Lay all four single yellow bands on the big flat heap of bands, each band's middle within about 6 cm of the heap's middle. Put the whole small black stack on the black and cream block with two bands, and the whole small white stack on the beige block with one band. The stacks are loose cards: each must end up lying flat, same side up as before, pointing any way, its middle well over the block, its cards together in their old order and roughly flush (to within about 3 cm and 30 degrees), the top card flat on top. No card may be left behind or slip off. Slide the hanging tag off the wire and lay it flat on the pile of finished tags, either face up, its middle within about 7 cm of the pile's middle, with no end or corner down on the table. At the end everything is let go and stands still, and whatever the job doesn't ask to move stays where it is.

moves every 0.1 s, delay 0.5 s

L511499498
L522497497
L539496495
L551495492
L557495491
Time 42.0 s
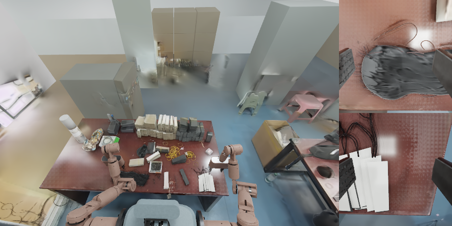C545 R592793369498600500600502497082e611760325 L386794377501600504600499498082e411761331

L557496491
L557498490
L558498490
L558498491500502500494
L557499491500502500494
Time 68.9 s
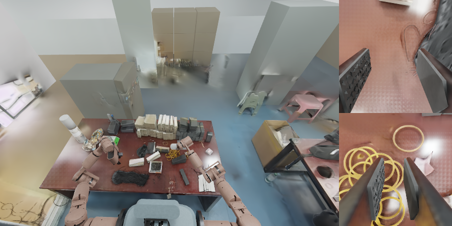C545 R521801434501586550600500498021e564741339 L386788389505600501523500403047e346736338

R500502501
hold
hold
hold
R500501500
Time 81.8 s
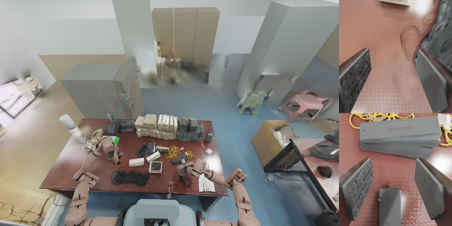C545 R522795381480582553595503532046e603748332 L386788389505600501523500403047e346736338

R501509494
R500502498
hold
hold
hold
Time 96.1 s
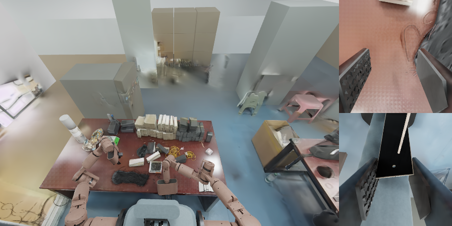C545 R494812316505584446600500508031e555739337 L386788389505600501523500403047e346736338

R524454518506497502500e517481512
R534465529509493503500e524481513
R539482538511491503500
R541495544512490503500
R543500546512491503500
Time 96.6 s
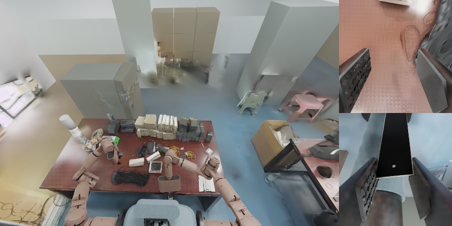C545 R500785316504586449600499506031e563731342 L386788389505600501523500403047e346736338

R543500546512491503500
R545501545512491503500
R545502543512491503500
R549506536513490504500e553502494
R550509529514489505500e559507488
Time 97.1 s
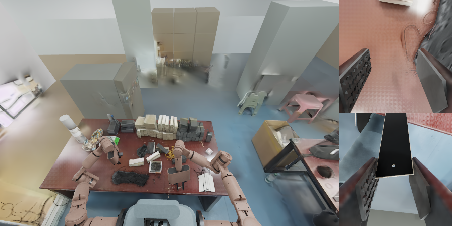C545 R520776334506594467597502525031e579722347 L386788389505600501523500403047e346736338

R546513519516488510500
R541514511518487516500
R542516504518486518500
R543517499517487517500
R548516495518487517500
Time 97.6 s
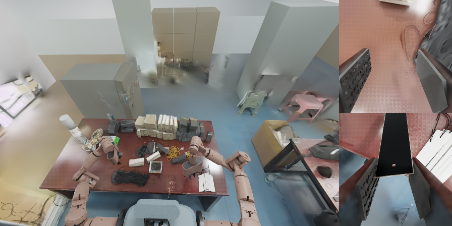C545 R544778354503600492589501546031e607716343 L386788389505600501523500403047e346736338

R553518494521485521500e553378417
R565519495525485525500e568446392
R573519496527486527500e578516366
R562523495524492524500e561550379
R555528496522494521500e543558394
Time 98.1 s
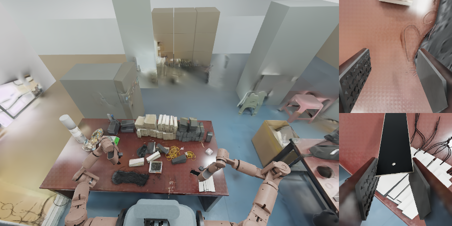C545 R558787354475596515572507569031e646703321 L386788389505600501523500403047e346736338

R553536496518498513500e528547420
R553542496514503507500e517534441
R547536496508505502500e510519459
R534526495503505499500e505508477
R511510495498504500500
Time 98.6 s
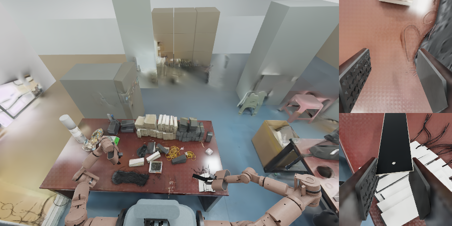C545 R569793348442578524547508588031e664692292 L386788389505600501523500403047e346736338

hold
hold
hold
R500504500
R500509500
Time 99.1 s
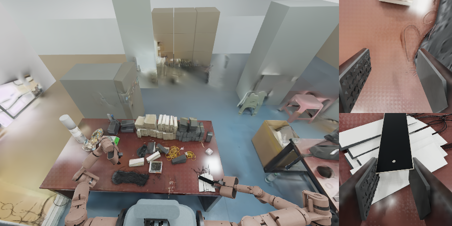C545 R583804347439571535549500587031e669702276 L386788389505600501523500403047e346736338

R500507499499500500518
R500503499499500500518
R500500500500500500506
hold
hold
hold
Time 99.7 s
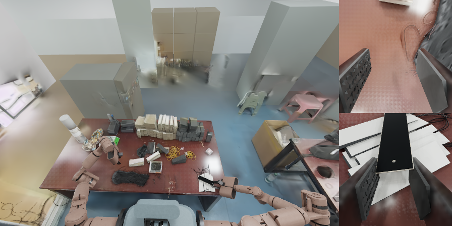C545 R583806347439571535550500587042e669703276 L386788389505600501523500403047e346736338

R505491499500500500507
R510481499500500500507
R517471500501500500512
R520464499501500500511
R518469500501500500509
R514475501502500499506
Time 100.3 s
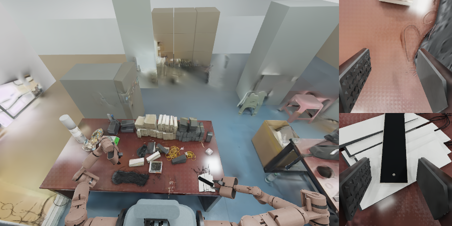C545 R583804346438571534549501587052e669702274 L386788389505600501523500403047e346736338

R508487501
R503496502
hold
hold
hold
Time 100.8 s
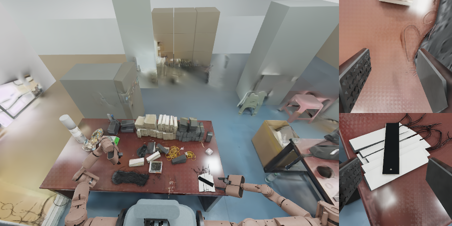C545 R591790345438571534549501587070e670698264 L386788389505600501523500403047e346736338

hold
hold
hold
hold
hold
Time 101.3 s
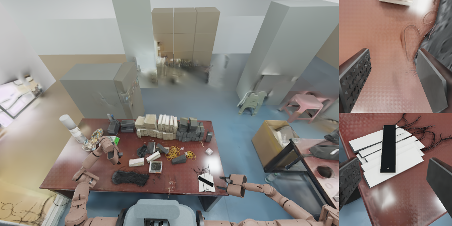C545 R592789345439571535550500587070e670697261 L386788389505600501523500403047e346736338

hold
hold
hold
hold
hold
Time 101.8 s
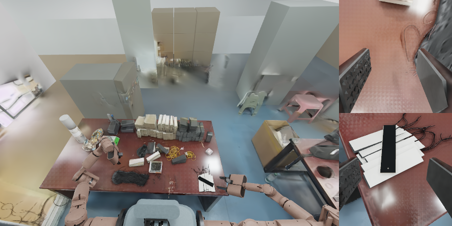C545 R592789345439571535550500587070e670697261 L386788389505600501523500403047e346736338

done
